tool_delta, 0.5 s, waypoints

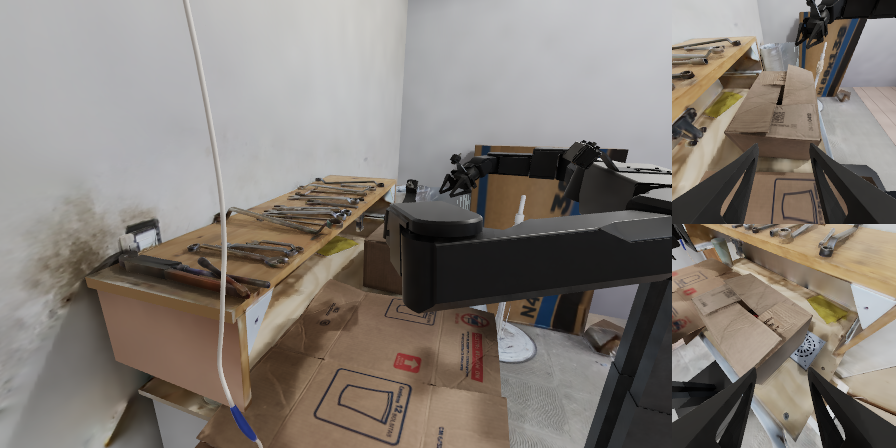R 416 275 1194, -78 57 -28, -34 0 94, 59. L 194 279 812, 30 38 87, 94 3 -34, 58. Camera 529, 0 32 95, 100 0 0

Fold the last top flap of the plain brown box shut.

R497497499500499500501 L499506499499500497502
